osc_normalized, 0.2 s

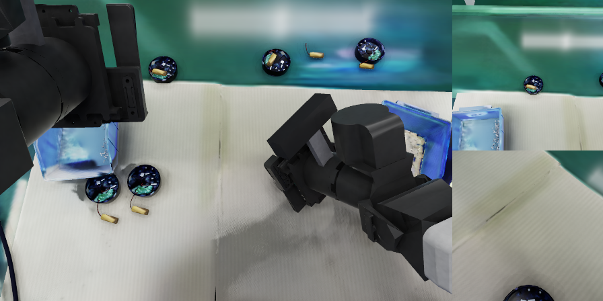R 303 -41 27, 48 48 -74, 71 -70 1, 53. L 340 207 226, 75 2 -67, 3 -100 0, 74. Camera 156 68 537, 35 0 -94, 0 -100 0

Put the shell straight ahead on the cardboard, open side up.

[-0.002, 0.001, 0.000, 0.007, -0.007, 0.004, -0.16, 0.000, 0.000, 0.000, 0.000, 0.000, 0.000, -0.99]
